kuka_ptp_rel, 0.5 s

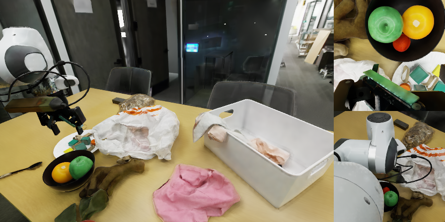R joints 11 -12 14 -135 -1 125 9, 436 194 172, 3 -3 -100, -26 97 -3, 88. Camera 108 -323 510, 82 33 -47, 35 -94 -5

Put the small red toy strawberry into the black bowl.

PTP_REL {A1 -0.54, A2 0.09, A3 0.55, A4 0.28, A5 0.19, A6 -0.44, A7 -0.01}
